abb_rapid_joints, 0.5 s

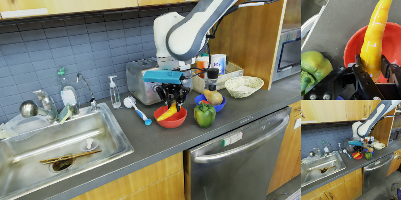R joints 8 18 19 -120 -11 135 93, 511 256 81, -1 -4 -100, 85 52 -3, 34. Camera -33 604 423, 83 -37 -42, -46 -88 -11
MoveAbsJ [8.2,17.7,19.4,-120.4,-11.3,135.4,92.8], vmax, fine, tool0;
g_MoveTo 34.4;

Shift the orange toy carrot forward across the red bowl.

MoveAbsJ [9.0,18.2,18.6,-122.4,-13.6,140.0,95.2], vmax, fine, tool0;
g_MoveTo 0.3;
